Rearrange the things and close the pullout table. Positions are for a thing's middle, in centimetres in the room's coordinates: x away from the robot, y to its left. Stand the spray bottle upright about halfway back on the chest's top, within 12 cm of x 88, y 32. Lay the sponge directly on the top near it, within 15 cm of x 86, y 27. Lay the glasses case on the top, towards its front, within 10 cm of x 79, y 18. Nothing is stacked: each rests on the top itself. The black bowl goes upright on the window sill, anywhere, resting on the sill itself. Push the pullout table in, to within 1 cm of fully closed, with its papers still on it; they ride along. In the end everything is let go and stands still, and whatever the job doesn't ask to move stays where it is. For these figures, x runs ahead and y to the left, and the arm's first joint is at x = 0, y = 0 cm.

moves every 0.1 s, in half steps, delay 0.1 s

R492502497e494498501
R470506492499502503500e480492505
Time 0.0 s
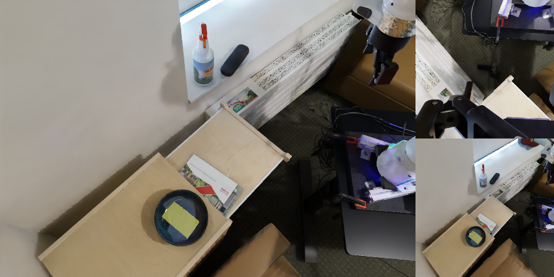C564 R609644369520598509496510401090e710584336

R434516482496502506500e456484509
R389526470493506510500e425474515
R346540454491508513500e391468517
R311554440487512515500e360464521
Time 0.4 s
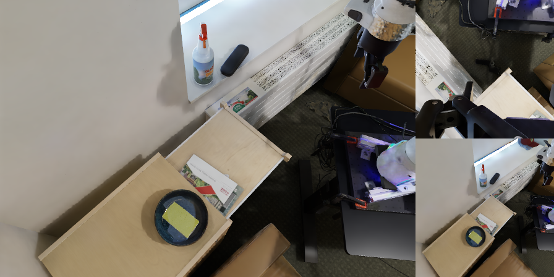C564 R599647366515599507495508400090e704582337

R284570429485516516500e331468521
R263588418481522516500e308478519
R252608408479526516500e289492516
R317580433485520509500e340500511
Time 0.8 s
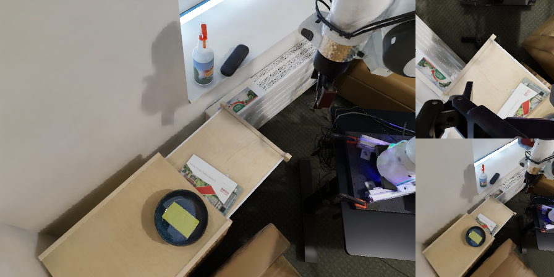C564 R568659354505600498487498401090e684579339

R316594427485522509500e333516507
R308608415482528513500e329532502
R289634397479534516500e313550496
R343608423485526509500e355544497
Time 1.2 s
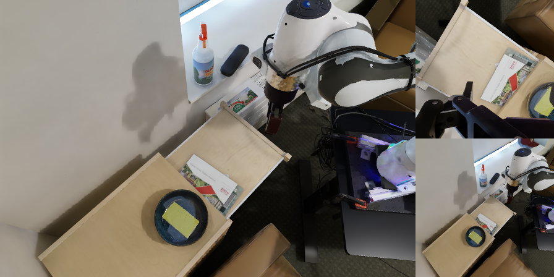C564 R542675342497599489476489404090e660581340

R345628422484530508500e346560492
R347642421482534508500e348574487
R341660415481540511500e344590482
R352678414482542508500e346604477
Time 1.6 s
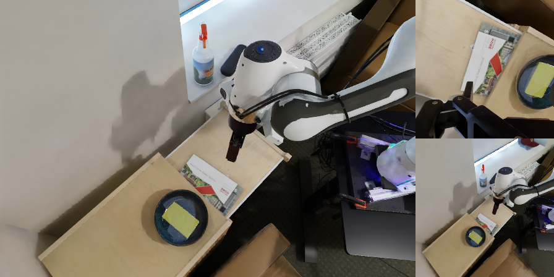C564 R521696330491598481463479409090e639590338

R368680420484540508500e358612475
R389666432485538505500e378610475
R410640445487534506500e404598478
R430606460491528504500e428580483
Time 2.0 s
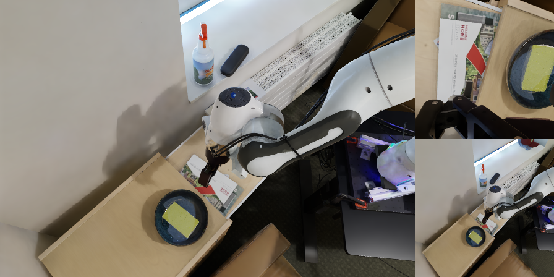C564 R507723320485596477448473419090e622603335

R448566473493520503500e453556489
R464528484495514503500e475532494
R473502490495510503500
R481492493497506503500
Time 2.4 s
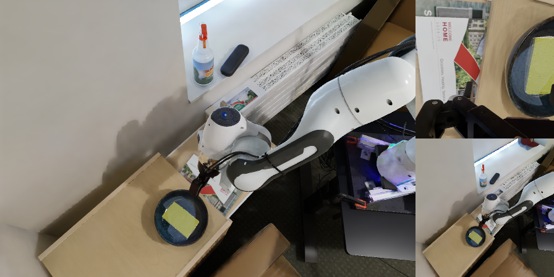C564 R502733317483596477443471423090e615611334

R486490493497506503500
R491494495
R493496494
R496496495
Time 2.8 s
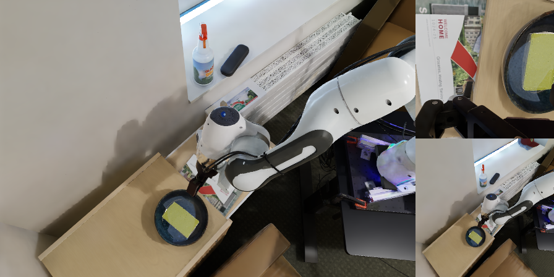C564 R501732317481595476442470424090e615611334

R496498495
hold
hold
hold
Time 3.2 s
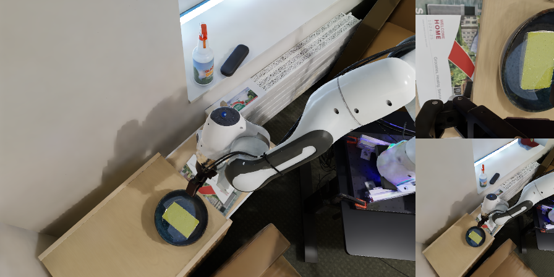C564 R500731316481595476441469425090e615611333

hold
hold
R498520496500498500461
R496538491500498500461
R491556485500498500464
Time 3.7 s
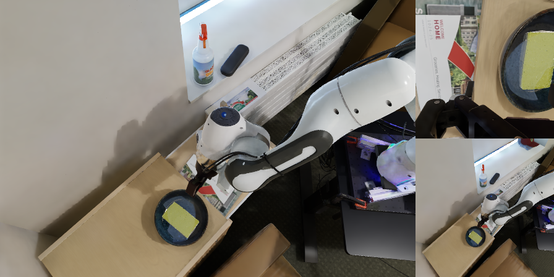C564 R500732316481595476441469425077e614612333

R487568482500498500474
R484574479500498500483
R482574480500498500493
R481566482
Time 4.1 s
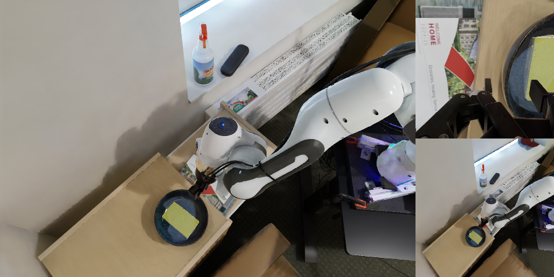C564 R500742313482595476441470425051e611617332

R482556484
R483544488
R484536490
R486522493
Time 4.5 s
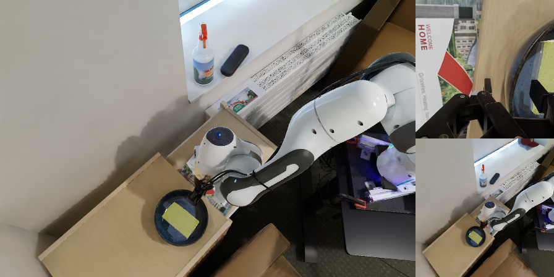C564 R498750311482595476441470425051e608623331

R489512496
R492506497498500501460
R495504498498500501460
R497504499500500500460
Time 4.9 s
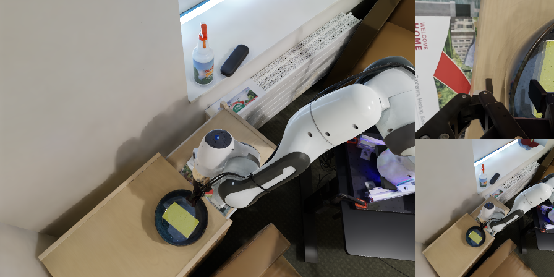C564 R497751310481595476441469425039e607625331

R497504499500500500461
R497504499500498500470
R498502501500498500480
R498502501500498500489
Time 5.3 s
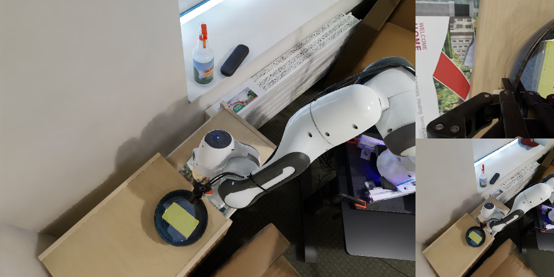C564 R497752310481595476441469425007e606625331

R498500501501498502493
R498474501501498502493
R498448501501498502493
R498424501
R498402501
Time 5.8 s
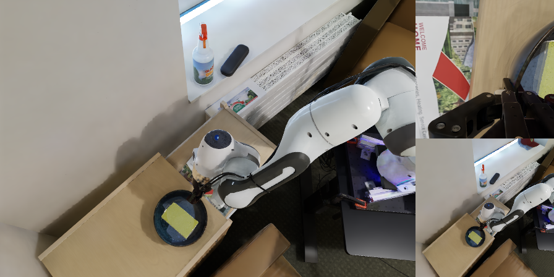C564 R497751310481595476441469425007e607624331

R503408501
R508424503
R516444506
R519460509
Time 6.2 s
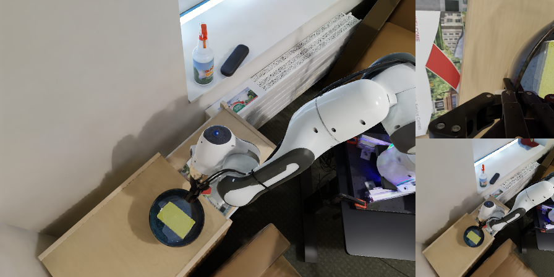C564 R494743309479594475442467425007e608622331

R519468509
R519468509
R519468507
R515470504
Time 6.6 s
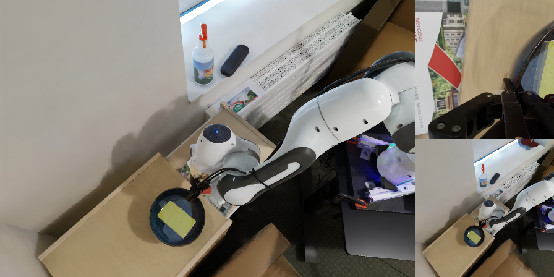C564 R496742310480595475442468425007e609620331

R511480504
R507490501
hold
R498508501
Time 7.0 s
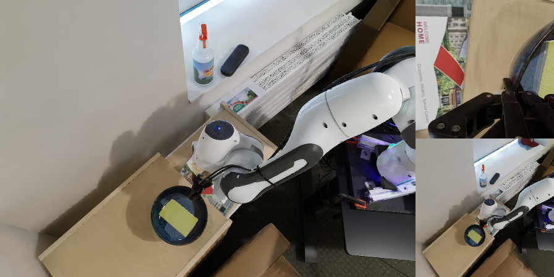C564 R497738310481595476442469425007e611617331

R496508500
R493506499
R491504500
R490504498
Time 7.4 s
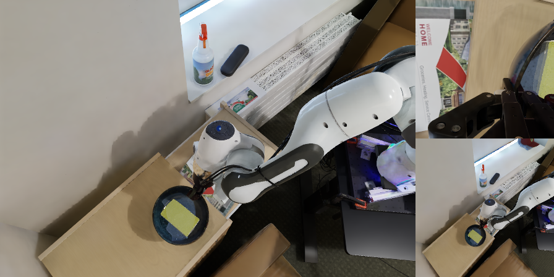C564 R498739310482595476442470425007e611617331

R490504498
R490504498
R488504499
R503500525498504501493
R517494551498508501493
R518494553498508501493
R533488566498510501493
R545480574498510501493
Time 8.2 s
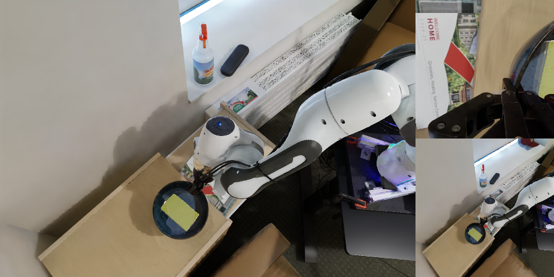C564 R498740317481596478439471426007e611616333

R557470579496510502493
R554468563496508502493
R558466563495506503493
R562466566495506504493
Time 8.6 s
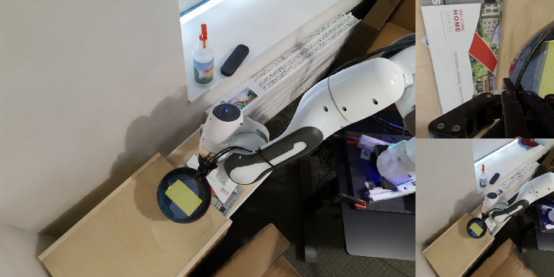C564 R503739329481596479435472430007e614612337

R565466573495508504493
R558470559495506504493
R560470563496506502493
R561468564497506503493
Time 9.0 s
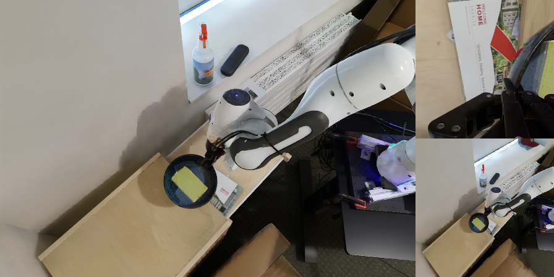C564 R509737339480596480431471433007e617608340

R562466572495508504493
R554470559495506504493
R555468562495506504493
R557468566497506503493
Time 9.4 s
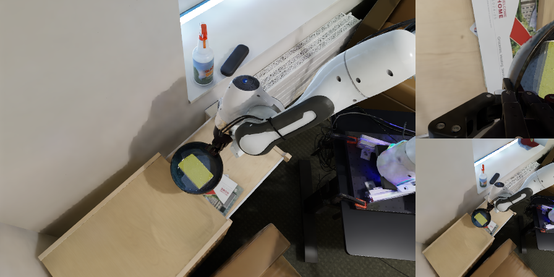C564 R514735350479596481428471436007e621604344

R560466571497508503493
R553470557497506503493
R554468559496506506493
R555468562496506506493
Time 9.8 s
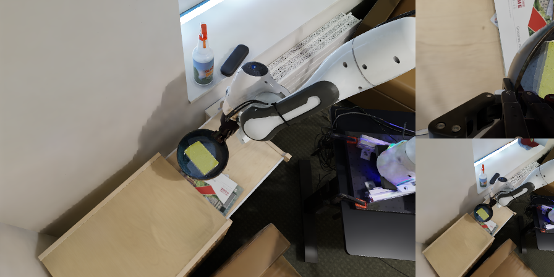C564 R520733360478596482425472440007e624601347

R559468570496508506493
R551470558498506505493
R552468560498506505493
R553468561498506505493
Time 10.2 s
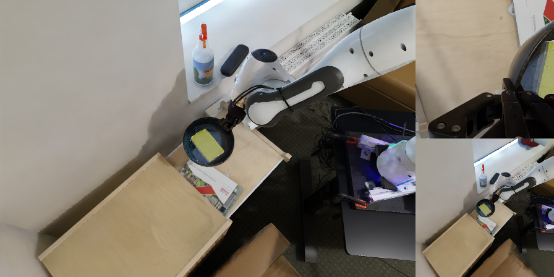C564 R526731371477596483423472443007e628598350

R556466569495508504493
R549470554495506504493
R551468558495506504493
R553468557495506504493
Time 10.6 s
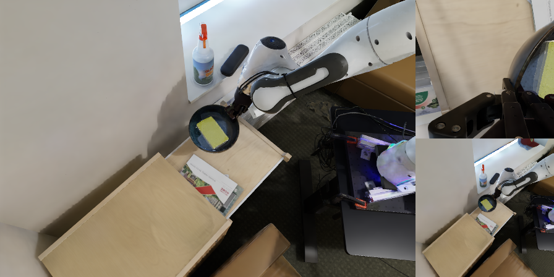C564 R531729383476596485420472447007e631596352

R558466563495506504493
R551468549493504503493
R552466551493504503493
R553466553493506503493
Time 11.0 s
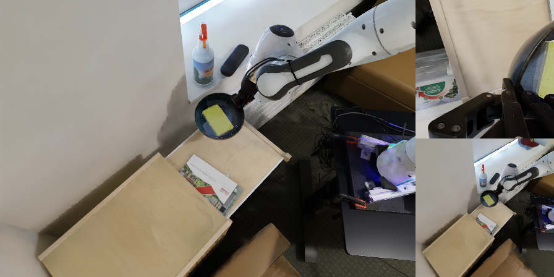C564 R537727394475596487417472451007e634594355

R556464560494506505493
R550468545494504505493
R551468547493504503493
R550468550493504503493
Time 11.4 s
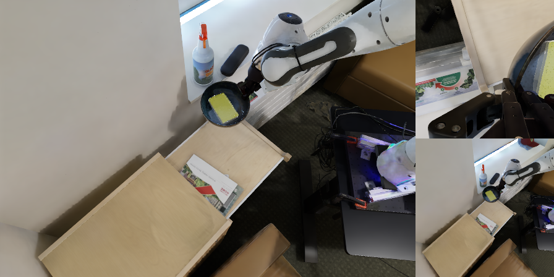C564 R543725404474596489415472455007e636593357

R553466557494506505493
R543468546494504505493
R545468550494504505493
R546466551494504505493
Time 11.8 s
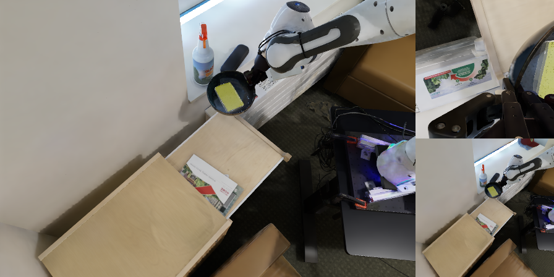C564 R549723415474596490413472459007e639592360

R548466560494506505493
R538468549494504505493
R538466553494504505493
R535466556494504505493
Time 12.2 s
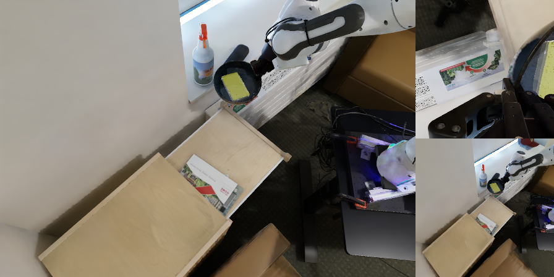C564 R555721424474596491411473464007e641592362

R537464566494504507493
R532468554494502507493
R533468557494504507493
R532468560494504505493
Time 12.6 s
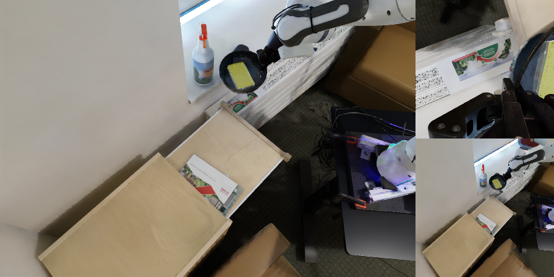C564 R561719435473596492409472468007e642592364

R534468568494504505493
R526472556494502507493
R527478563496504506493
R528484569495504504493
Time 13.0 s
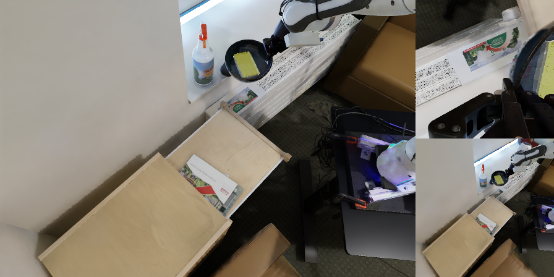C564 R567716445472596493408472473007e644592367

R529488577495504504493
R521490565495502504493
R520496572495504504493
R518498576496504506493
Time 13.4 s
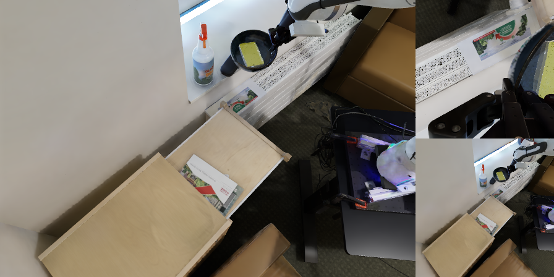C564 R573714455472596494407472477007e644593370

R517500585496506506493
R511500570496504506493
R510504575494504507493
R508508578494504507493
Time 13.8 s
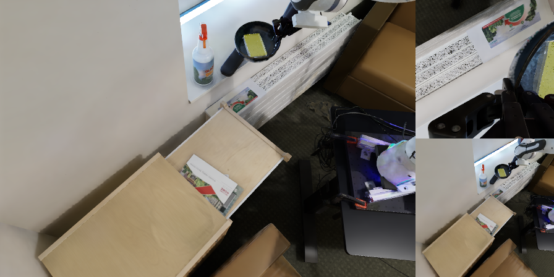C564 R577715466473596496406472482007e643597375

R508512589494504507493
R504510575496502506493
R503516578497504508493
R500520581497504508493
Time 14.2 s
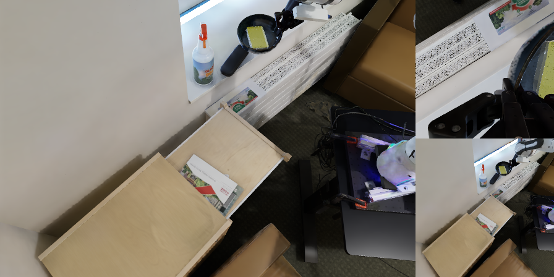C564 R580717477473596497405473486007e641601381

R502522590495506509493
R500518575495504509493
R497524579494504507493
R494528582494504507493
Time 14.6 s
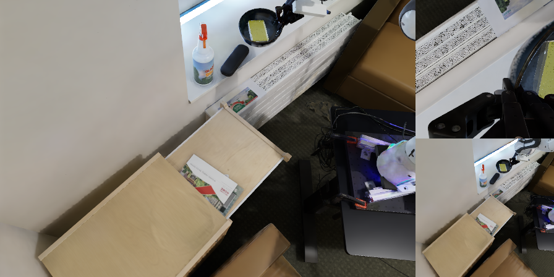C564 R583720488472596499404472490007e640608387

R493532589495506509493
R492528577497506508493
R492536577497508508493
R490542578494510507493
